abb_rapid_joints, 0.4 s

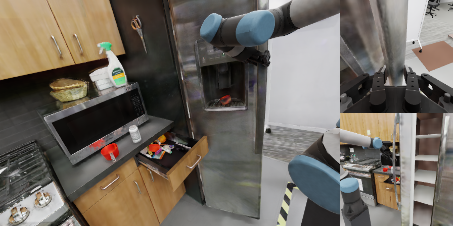R joints -194 -111 124 -108 -146 85, 311 -152 350, -17 -81 -56, -98 20 0, 31. Camera 25 504 483, 78 -49 -40, -60 -78 -20
MoveAbsJ [-194.5,-111.1,124.5,-107.5,-145.7,84.9], vmax, fine, tool0;
g_MoveTo 30.9;

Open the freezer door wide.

MoveAbsJ [-194.3,-111.2,124.1,-106.4,-145.7,85.6], vmax, fine, tool0;
g_MoveTo 46.7;
